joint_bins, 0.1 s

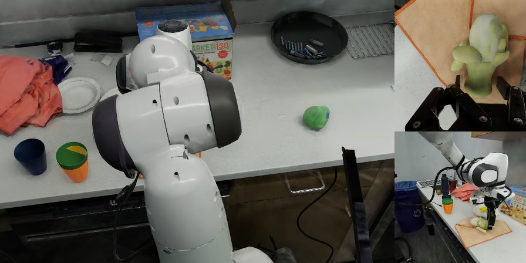R joints 11 19 -25 -119 12 135 35, 570 -132 29, -1 0 -100, 83 56 0, 65. Camera -252 119 1015, 60 -23 -76, -35 -94 0

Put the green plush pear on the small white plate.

128 122 126 131 124 120 130 190
